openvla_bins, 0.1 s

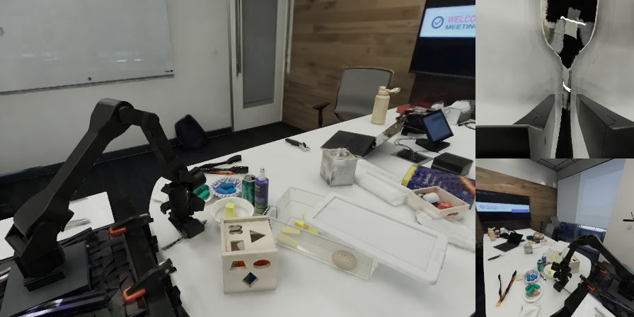R -181 254 878, 3 89 45, 66 33 -68, 16. Camera 630, -2 -90 -44

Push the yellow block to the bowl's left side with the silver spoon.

128 120 124 129 129 126 88
